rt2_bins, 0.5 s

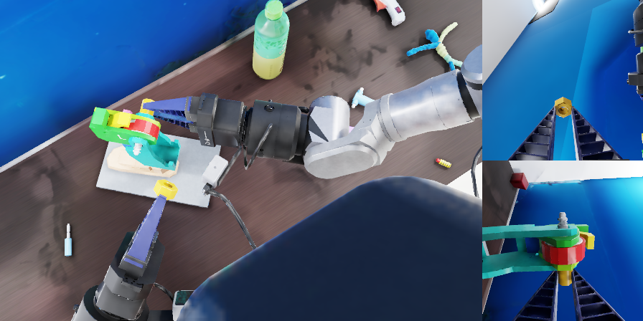R 458 -23 200, 60 80 0, 0 0 100, 20. L 285 25 332, 40 -78 47, 47 -27 -84, 23. Camera 136 6 878, 25 -15 -96, -52 -85 0

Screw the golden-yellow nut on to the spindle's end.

0 128 128 128 128 128 128 255 129 131 128 125 131 128 255
